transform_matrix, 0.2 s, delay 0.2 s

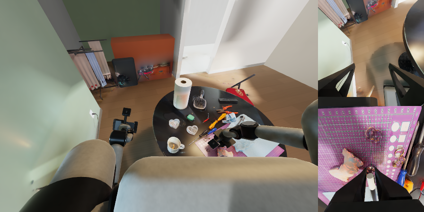R 359 -306 19, -1 0 -100, 89 46 -1, 21. L 457 269 105, 76 14 -64, 0 -98 -21, 89. Base. Camera 62 61 668, 70 1 -72, 1 -100 -1
right matrix: -0.461 0.887 -0.010 0.359 0.887 0.461 -0.002 -0.306 0.003 -0.010 -1.000 0.019; gripper: 0.021
left matrix: 0.655 -0.002 0.756 0.457 -0.163 -0.977 0.139 0.269 0.738 -0.214 -0.640 0.105; gripper: 0.089
base: 0.000 0.000 0.000

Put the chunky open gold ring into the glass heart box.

right matrix: -0.471 0.882 -0.002 0.363 0.882 0.471 0.011 -0.300 0.010 0.003 -1.000 0.056; gripper: 0.016
left matrix: 0.654 -0.002 0.757 0.457 -0.164 -0.977 0.139 0.269 0.739 -0.214 -0.639 0.105
